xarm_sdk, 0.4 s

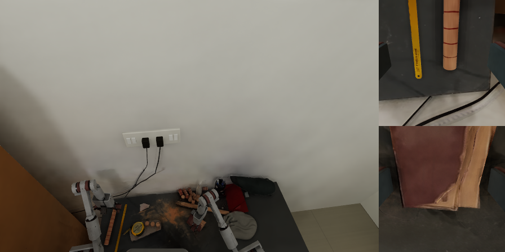R 373 -149 8, 1 0 -100, 81 -59 0, 77. L 399 351 113, 0 0 -100, -1 100 0, 78. Camera -46 -63 1275, 70 -2 -72, 0 -100 2
right.set_servo_cartesian([373.3, -148.8, 8.0, 179.7, -0.4, 53.9])
right.set_gripper_position(842)
left.set_servo_cartesian([399.5, 350.6, 112.7, -179.9, 0.1, -179.6])
left.set_gripper_position(845)

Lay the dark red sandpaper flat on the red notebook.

right.set_servo_cartesian([372.8, -152.5, 5.0, 179.8, -0.4, 53.9])
right.set_gripper_position(850)
left.set_servo_cartesian([399.0, 348.0, 111.8, -179.8, 0.1, -179.9])
left.set_gripper_position(848)
